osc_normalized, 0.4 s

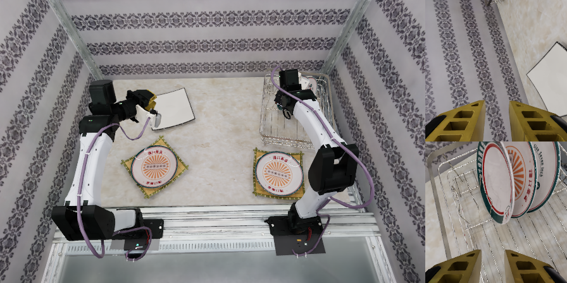R 451 -302 203, 61 -27 -74, -53 -83 -14, 19. L 366 207 327, 69 -58 -43, -34 27 -90, 18. Camera -160 5 952, 49 0 -87, -2 -100 -1

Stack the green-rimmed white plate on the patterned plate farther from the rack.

[0.180, -0.180, -0.117, -0.064, -0.002, -0.013, 0.60, 0.000, 0.000, 0.000, 0.000, 0.000, 0.000, 0.60]
